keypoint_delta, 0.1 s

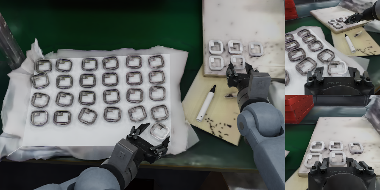R 290 947 567, 4 52 85, 100 0 -5, 43. L 44 941 349, 47 58 67, 82 0 -57, 64. Camera 989, 0 90 44, 100 0 0

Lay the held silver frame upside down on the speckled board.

R499503500489501500510500499 L502501499478498516526498483
